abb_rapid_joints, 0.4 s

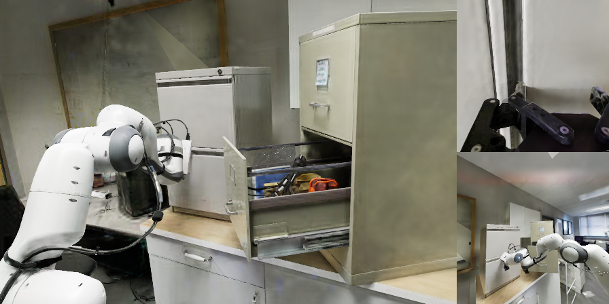R joints 20 30 0 -86 -96 167 11, 805 311 271, 91 8 -41, -41 -4 -91, 88. Camera -198 -579 634, 80 55 -23, 55 -83 -6
MoveAbsJ [19.6,30.3,0.0,-85.6,-95.5,166.6,11.0], vmax, fine, tool0;
g_MoveTo 87.9;

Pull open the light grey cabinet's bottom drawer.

MoveAbsJ [19.8,31.6,-0.2,-85.1,-96.2,166.8,11.8], vmax, fine, tool0;
